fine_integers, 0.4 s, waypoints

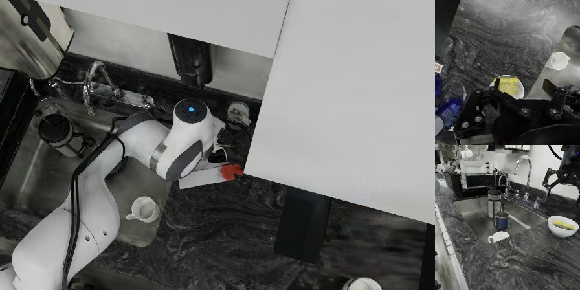R 610 -228 147, -16 -6 -99, -42 91 1, 88. Camera 367 -343 1283, 28 7 -96, 25 -97 0
60969,-22810,14736,6466,-29028,432,8811

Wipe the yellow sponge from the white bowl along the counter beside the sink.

65167,-24667,12635,7110,-28809,695,8811
